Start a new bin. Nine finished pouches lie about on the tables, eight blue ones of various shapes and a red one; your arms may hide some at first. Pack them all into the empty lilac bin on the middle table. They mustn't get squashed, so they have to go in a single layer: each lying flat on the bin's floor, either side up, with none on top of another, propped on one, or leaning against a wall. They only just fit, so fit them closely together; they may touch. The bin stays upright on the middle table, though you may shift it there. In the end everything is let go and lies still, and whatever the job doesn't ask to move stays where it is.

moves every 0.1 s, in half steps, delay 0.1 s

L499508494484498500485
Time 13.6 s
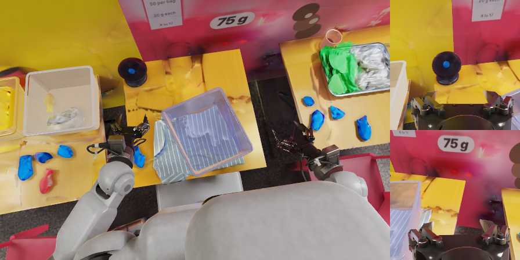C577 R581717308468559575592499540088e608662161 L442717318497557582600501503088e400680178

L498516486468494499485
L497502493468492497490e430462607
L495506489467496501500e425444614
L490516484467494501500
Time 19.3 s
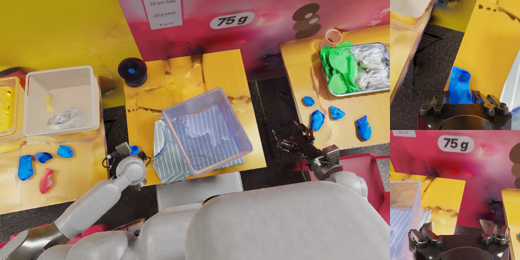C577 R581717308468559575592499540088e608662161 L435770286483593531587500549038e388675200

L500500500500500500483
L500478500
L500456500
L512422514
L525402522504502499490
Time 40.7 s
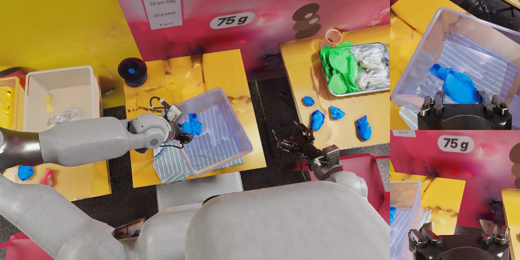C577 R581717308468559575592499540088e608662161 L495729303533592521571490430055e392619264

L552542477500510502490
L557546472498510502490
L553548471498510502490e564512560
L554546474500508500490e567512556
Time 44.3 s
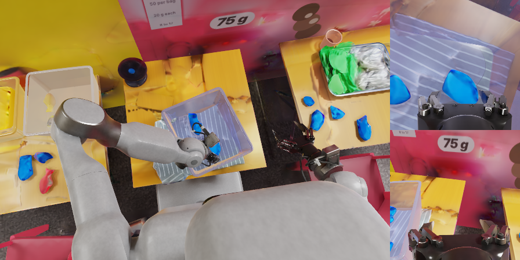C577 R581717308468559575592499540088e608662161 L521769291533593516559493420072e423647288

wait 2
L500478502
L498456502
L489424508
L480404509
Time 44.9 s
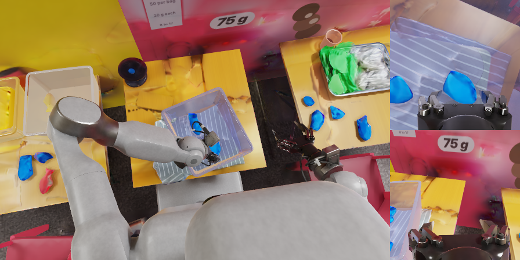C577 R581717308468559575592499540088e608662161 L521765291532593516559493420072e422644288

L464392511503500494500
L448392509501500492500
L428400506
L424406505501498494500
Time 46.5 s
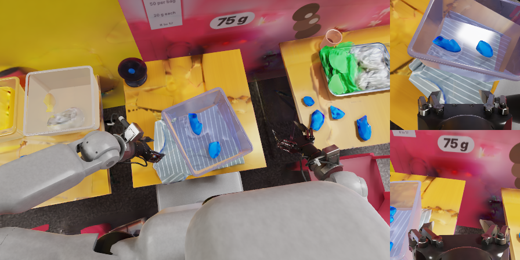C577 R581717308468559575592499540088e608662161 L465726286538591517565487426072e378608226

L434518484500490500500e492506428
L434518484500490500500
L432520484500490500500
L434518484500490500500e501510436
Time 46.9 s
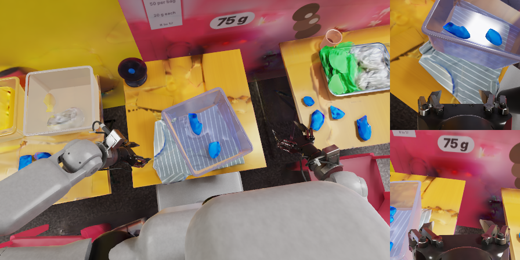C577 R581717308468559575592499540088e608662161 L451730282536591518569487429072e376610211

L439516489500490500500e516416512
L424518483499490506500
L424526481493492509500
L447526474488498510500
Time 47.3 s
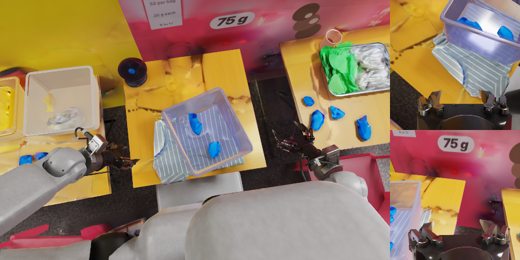C577 R581717308468559575592499540088e608662161 L439733281535591522574487434072e380597214

L485510490e517474537
L499502496e515474535
L497504493
hold
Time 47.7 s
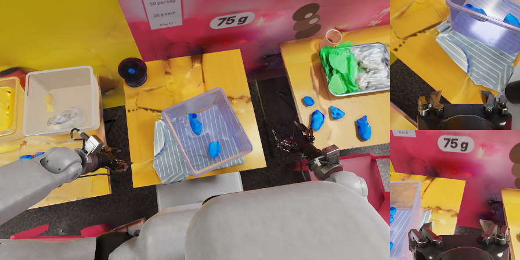C577 R581717308468559575592499540088e608662161 L434735279533593519575487435072e384589222

hold
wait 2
L471510502494500501515
L443518504489498505515
L426520511489496506510
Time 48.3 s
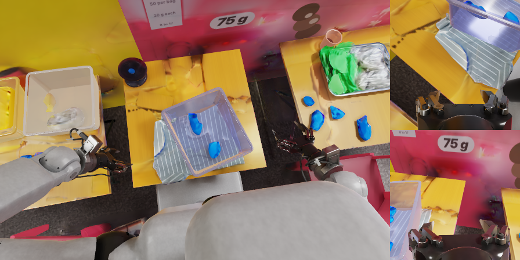C577 R581717308468559575592499540088e608662161 L433736278533593517575485435077e384589223

L430520510487498504500
L428520512487498506500
L426520511489496506500e488528500
L426520509489496505500e483536491
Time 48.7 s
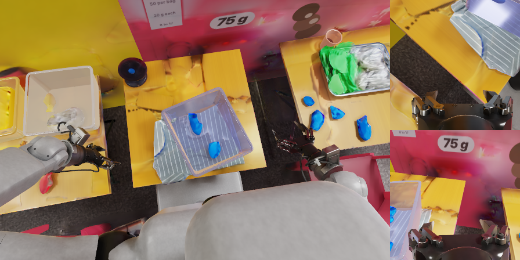C577 R581717308468559575592499540088e608662161 L417740279529596508577482439087e384591228

L430520510489494505500
L428518510491494505500
L429518504491494505500e492526503
L425518501491494507500e488530496
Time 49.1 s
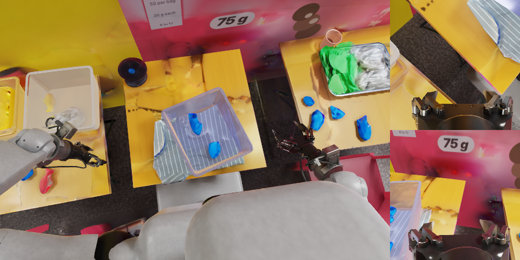C577 R581717308468559575592499540088e608662161 L403744280526597501580479443087e382596228

L429516500493492505500
L428516498495494505500
L426514493497494506500
L428512492497492506500e488524482
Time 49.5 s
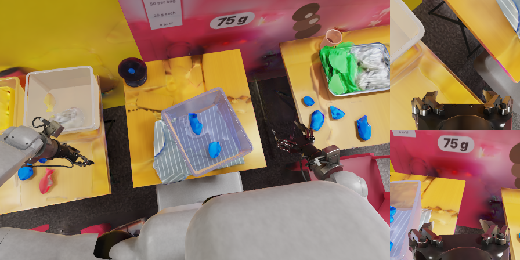C577 R581717308468559575592499540088e608662161 L388748279522597497583480448087e380601228

L427512485497490506500e486528472
L429512486499490504500
L429510488501492506500
L430512484501490506500
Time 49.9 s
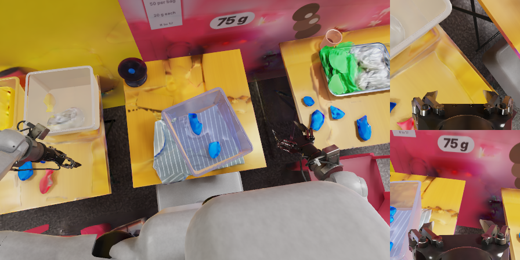C577 R581717308468559575592499540088e608662161 L374750276518598497586482453087e378605225

L432514478499490504500e488528470
L431514476499492504500e487534466
L432514482503490505500
L434514482503490505500
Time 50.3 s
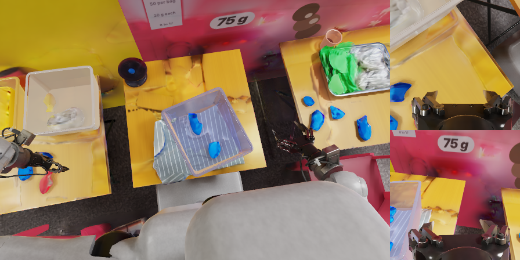C577 R581717308468559575592499540088e608662161 L360753271515599498590485458087e376610221

L435518476501490504500
L437520473503490505500
L438522469505490505500e492532469
L442528467507490505500e493534465
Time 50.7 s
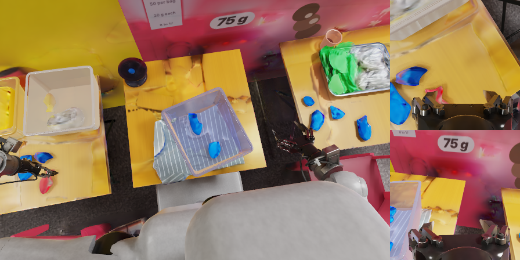C577 R581717308468559575592499540088e608662161 L349756267512599501592489463087e375613219

L446532468509488505500
L468518481503492505500
L475518480503494505500
L474522486507494505500
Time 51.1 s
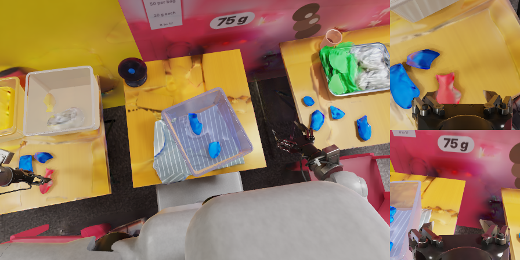C577 R581717308468559575592499540088e608662161 L338762261508599506595494469087e374619213

L473528474505492505500
L484516484
L491514493
L490516497504498501500
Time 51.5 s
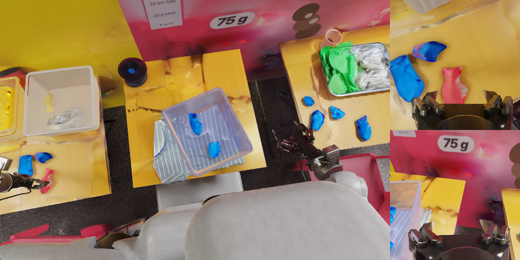C577 R581717308468559575592499540088e608662161 L334766257505599509596497473087e374621213

L491518493e499510506
L493516495502498502500
L494512499
L494512497
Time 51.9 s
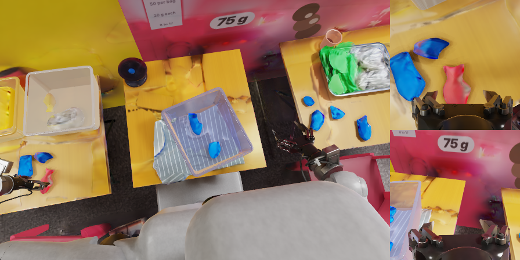C577 R581717308468559575592499540088e608662161 L333770256504599511597499474087e374623214

L492512499502498502500
L494510499
L498506500
L499502504
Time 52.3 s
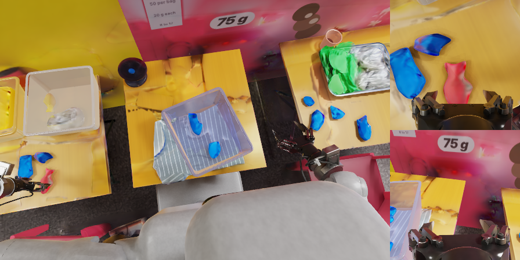C577 R581717308468559575592499540088e608662161 L332772255503599511597500475087e374624216

L499500508
L499500506
L499498506
L499498506
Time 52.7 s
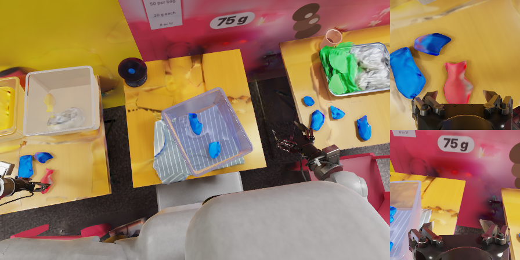C577 R581717308468559575592499540088e608662161 L332772255503599511597500475087e374624216

L499498506
L499498504
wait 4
L502520502
L502536502502502500500
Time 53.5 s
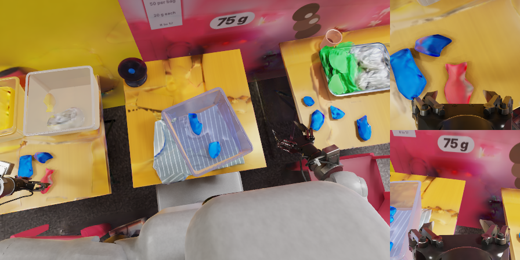C577 R581717308468559575592499540088e608662161 L332772255503599512597500475087e374624216

L499538496
L495532489
L497526495
L499520496
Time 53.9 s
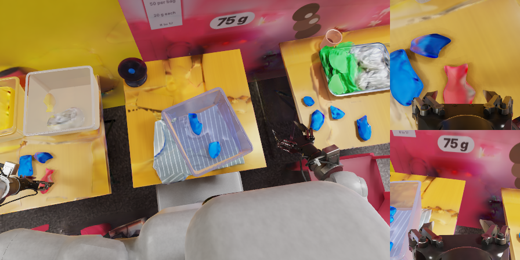C577 R581717308468559575592499540088e608662161 L332779256504599513597500474087e375629224

L499518496498502500500
L498516498
L498516498
L499516496
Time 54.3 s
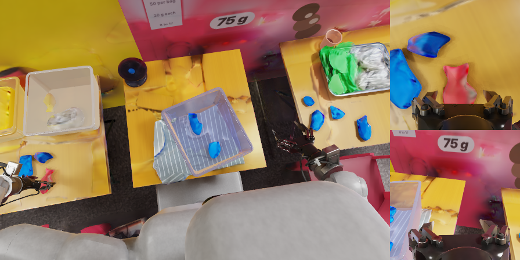C577 R581717308468559575592499540088e608662161 L332782257504599512596500474087e375632227

L501512496
L500506498
hold
hold
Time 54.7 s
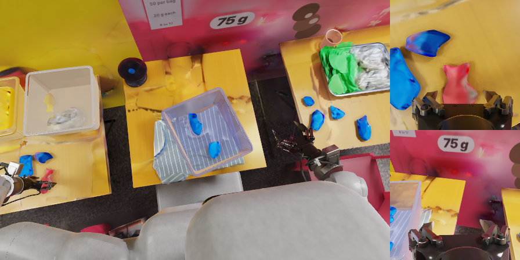C577 R581717308468559575592499540088e608662161 L332784256504599512596500473087e376633228

hold
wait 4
L500500498500502500460
L500500498500502500460
L500500498500500500463
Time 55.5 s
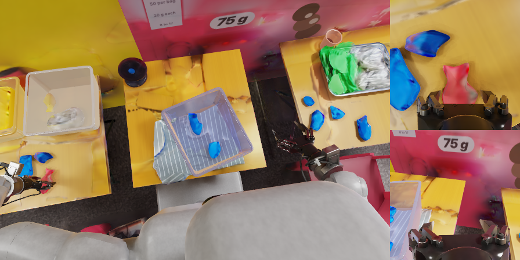C577 R581717308468559575592499540088e608662161 L332784256504599512596500473067e376634228

L500500498500500500480
L500500498500500500482
L500500498500500500482
L500500498500500500482
L498478498
L498456498
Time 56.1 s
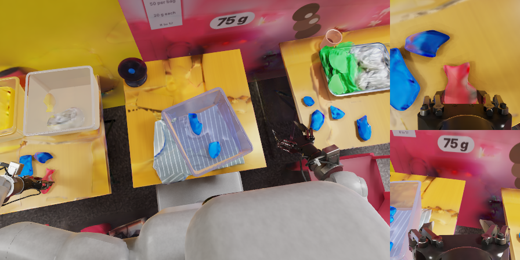C577 R581717308468559575592499540088e608662161 L332784256504599512596499473057e376632227

L516422518498500500490
L537400536495502495490
L565404568495504491490
L576418576493506491490
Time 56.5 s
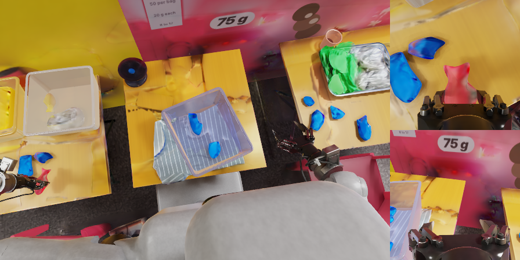C577 R581717308468559575592499540088e608662161 L335771256505600506596497471057e374623217

L553452552497506493490e499492476
L515484522e499506482
hold
hold
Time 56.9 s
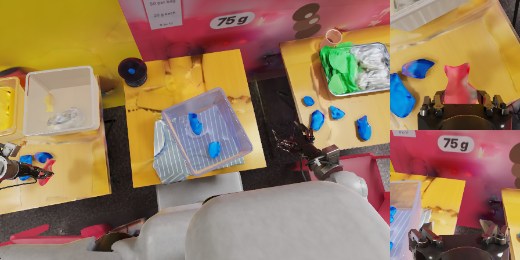C577 R581717308468559575592499540088e608662161 L344760265508600503595493469057e374619212

hold
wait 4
L524482514496502497490
L551464528493504495490
L564460544495506495490
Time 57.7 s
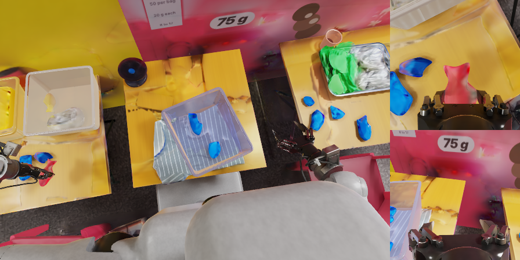C577 R581717308468559575592499540088e608662161 L345760264509600501595492469057e374619212

L563464539496506497490
L564470532496506497490
L566472532497504495490e504470527
L564474530496504497490e507464533
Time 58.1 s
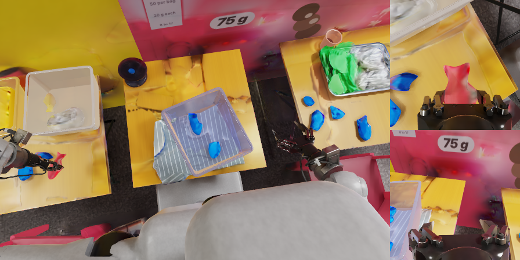C577 R581717308468559575592499540088e608662161 L360752272512599496594487467057e375616212

L559476523496506499490
L566480518
L566480520500504500490
L572478522e510464526
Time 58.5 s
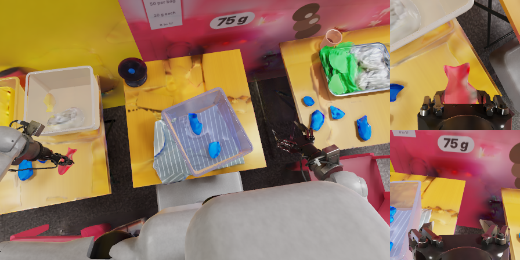C577 R581717308468559575592499540088e608662161 L372748276513599493593486466057e376611216

L572478522502504498490e513454534
L567480514500508500490
L569484510
L573480515502504500490e517458537
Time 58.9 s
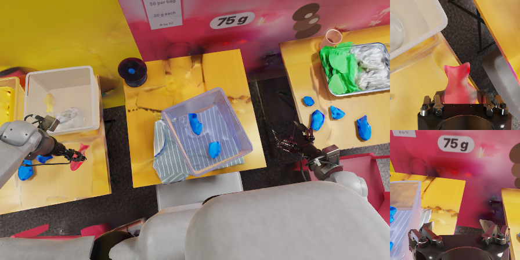C577 R581717308468559575592499540088e608662161 L386744280514599494592485464057e378605221

L570480516e521456539
L567482510502506502490
L567484510502506500490
L573482515e521468535
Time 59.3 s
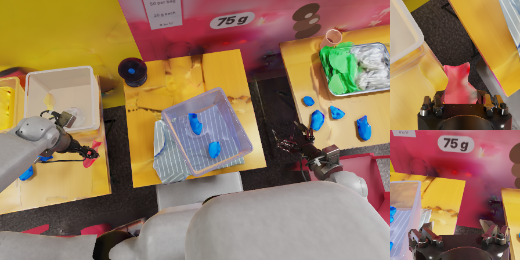C577 R581717308468559575592499540088e608662161 L400740282513599495591486462057e381598227

L568482516502504500490e526462546
L567484510502506500490
L570484508
L571484510502504500490e532466547
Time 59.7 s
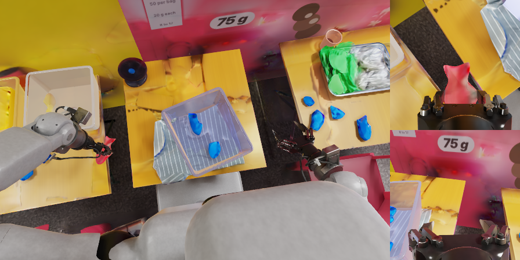C577 R581717308468559575592499540088e608662161 L414737286513599496591486461057e384593234

L571484512502506500490e542458559
L568486508500506502490
L567486510502504500490
L571486512e545466551
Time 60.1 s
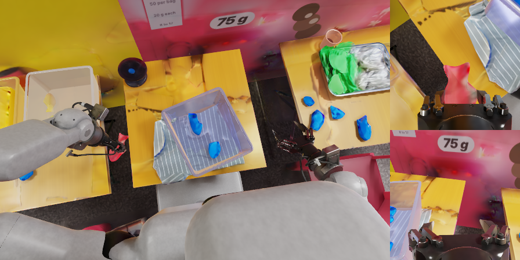C577 R581717308468559575592499540088e608662161 L428734288513599497590487459057e391587243

L571486512502504500490e558458561
L565486509501506504490
L570486508502506500490
L571486510502506500490
